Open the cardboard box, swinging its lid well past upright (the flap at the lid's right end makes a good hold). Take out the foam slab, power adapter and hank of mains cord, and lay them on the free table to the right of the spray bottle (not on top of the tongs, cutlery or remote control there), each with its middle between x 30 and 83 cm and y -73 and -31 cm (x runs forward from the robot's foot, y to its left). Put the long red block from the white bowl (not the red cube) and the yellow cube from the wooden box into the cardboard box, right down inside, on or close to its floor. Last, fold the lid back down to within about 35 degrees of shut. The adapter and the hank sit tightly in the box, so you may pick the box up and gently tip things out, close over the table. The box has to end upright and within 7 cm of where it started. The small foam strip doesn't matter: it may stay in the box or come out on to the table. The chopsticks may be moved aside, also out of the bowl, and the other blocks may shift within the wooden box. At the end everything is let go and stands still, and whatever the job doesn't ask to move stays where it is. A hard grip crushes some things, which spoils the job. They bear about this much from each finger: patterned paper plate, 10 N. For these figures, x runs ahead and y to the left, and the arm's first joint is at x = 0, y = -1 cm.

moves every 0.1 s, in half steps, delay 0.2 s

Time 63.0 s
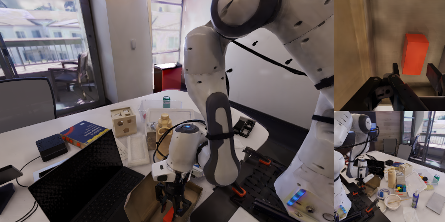C529 R506656329487597481582500443045e541493353

hold
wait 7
R506472506502506498500
R509442509502512498500
R517402523504522496500
R526368536506530494500
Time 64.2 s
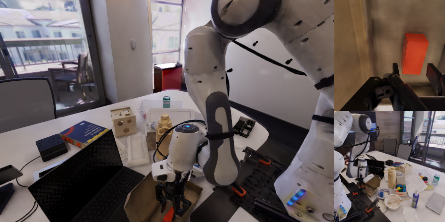C529 R506655329486597480581499441045e544490354

R550364569507540490500
R574372595507548488500
R598402622507552488500
R611430637507554488500
R615450643507556488504
